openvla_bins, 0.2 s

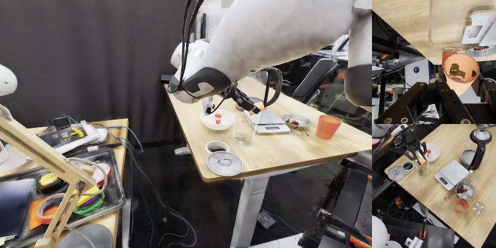R 252 -58 660, 83 50 27, 2 -50 87, 38. Camera 411, -1 -88 -48

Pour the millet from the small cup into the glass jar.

126 127 128 127 137 112 1
